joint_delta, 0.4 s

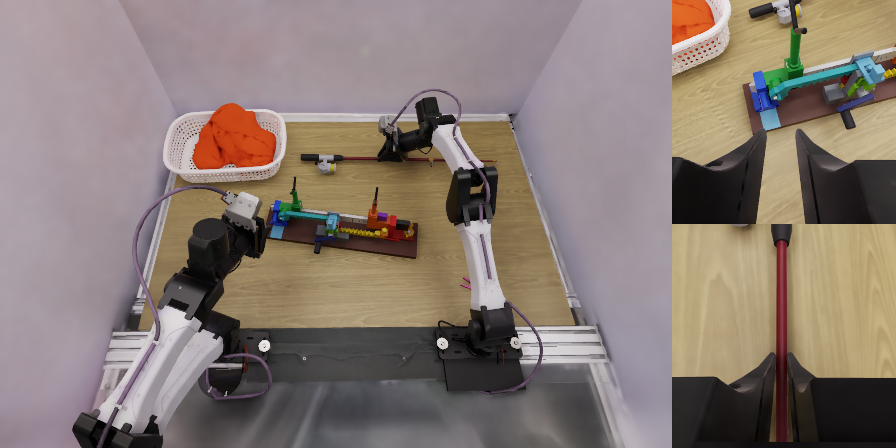R joints 8 159 146 -52 -56 -73, 568 -105 34, 12 86 -50, 99 -4 16, 10. L joints -21 28 28 -19 3 2, 234 210 194, 86 -39 -32, -41 -91 -1, 26. Camera -183 49 938, 49 -1 -87, -1 -100 1

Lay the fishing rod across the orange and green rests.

R500505513491489493490 L500500500500500500501
